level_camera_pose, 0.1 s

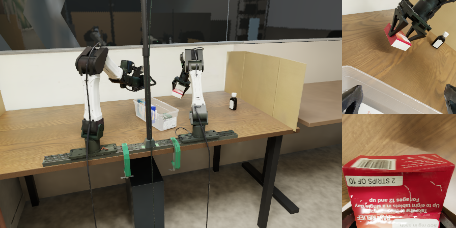R 47 463 1570, -33 94 6, 90 33 -27, 65. L -125 368 1402, 68 33 65, 73 -41 -55, 79. Camera 577, 0 36 93, 100 0 0
R512616642467594506590533473065 L469592601568533565573459445079

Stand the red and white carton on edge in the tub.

R510606638450586511576549458055 L476588606563536569576450457078
